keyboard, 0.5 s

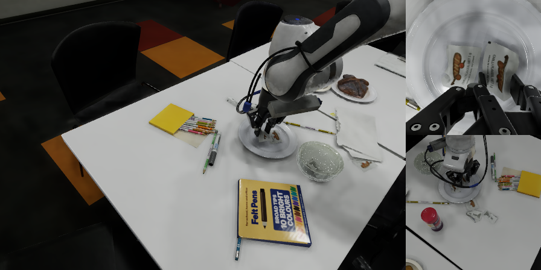R 233 564 598, 1 100 -2, -96 0 -29, 33. Camera 591, 6 70 71, 100 -8 0

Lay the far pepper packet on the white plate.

> d1 f1 x10
